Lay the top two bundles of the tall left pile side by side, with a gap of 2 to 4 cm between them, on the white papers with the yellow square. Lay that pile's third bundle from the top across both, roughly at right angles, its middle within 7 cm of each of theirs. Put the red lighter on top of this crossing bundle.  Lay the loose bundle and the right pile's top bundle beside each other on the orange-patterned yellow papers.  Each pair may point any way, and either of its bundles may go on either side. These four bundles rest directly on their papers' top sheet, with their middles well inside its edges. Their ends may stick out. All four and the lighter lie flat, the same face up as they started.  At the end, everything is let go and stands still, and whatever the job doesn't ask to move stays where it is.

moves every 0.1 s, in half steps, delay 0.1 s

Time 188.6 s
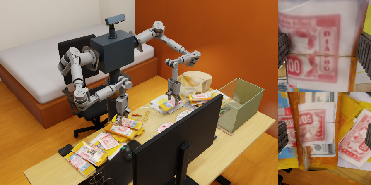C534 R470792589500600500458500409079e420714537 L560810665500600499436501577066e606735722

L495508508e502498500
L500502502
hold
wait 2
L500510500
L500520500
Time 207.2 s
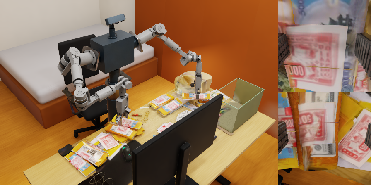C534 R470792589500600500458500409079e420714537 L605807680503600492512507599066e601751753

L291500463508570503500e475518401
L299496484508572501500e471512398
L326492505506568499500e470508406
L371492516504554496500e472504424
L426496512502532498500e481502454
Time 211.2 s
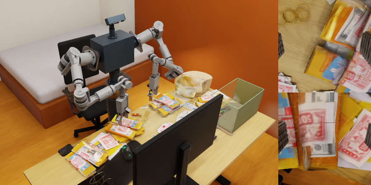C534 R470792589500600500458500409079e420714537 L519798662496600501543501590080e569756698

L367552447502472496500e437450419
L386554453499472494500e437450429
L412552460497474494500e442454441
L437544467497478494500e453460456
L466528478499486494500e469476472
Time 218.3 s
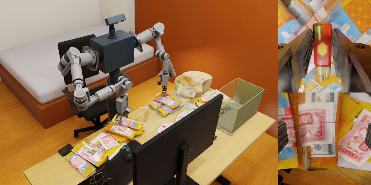C534 R470792589500600500458500409079e420714537 L544798676500600499503501600021e561772718

L502526502e529498525
L502528502e533496526
L504524502
L502516502
L502512502
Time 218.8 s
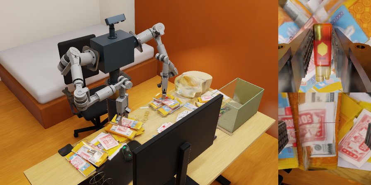C534 R470792589500600500458500409079e420714537 L544804676500600499503501600021e565773723

L502506502500500500519
L502502502500500500519
L500500500500500500515
hold
hold
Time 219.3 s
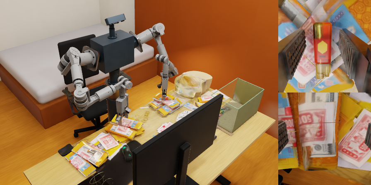C534 R470792589500600500458500409079e420714537 L544805677500600499503501600038e565773724

hold
hold
L500482500500500500540
L500464500500500500540
L487456472500500500533e503474440
L474452445500500500513e503462420
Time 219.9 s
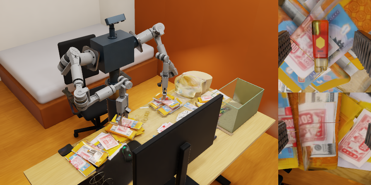C534 R470792589500600500458500409079e420714537 L544801676500600500503500600073e565771719

L471448436
L469450436
L469450436e505446422
L469448438e514436427
L486470466
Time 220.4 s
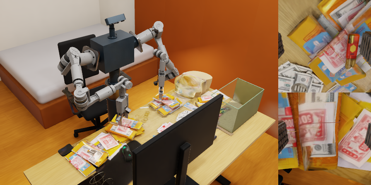C534 R470792589500600500458500409079e420714537 L535788661499600500503500600080e564761700

L495490489
hold
hold
hold
hold
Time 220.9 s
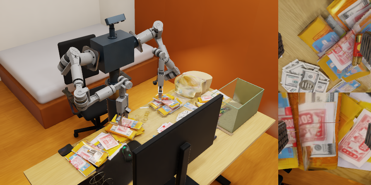C534 R470792589500600500458500409079e420714537 L534785657500600500503500600080e564756695

hold
hold
hold
hold
hold
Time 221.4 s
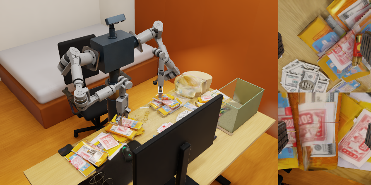C534 R470792589500600500458500409079e420714537 L534785658500600500503500600080e564756695

hold
hold
hold
hold
hold
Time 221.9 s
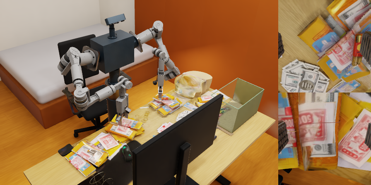C534 R470792589500600500458500409079e420714537 L534785658500600500503500600080e564756695

done
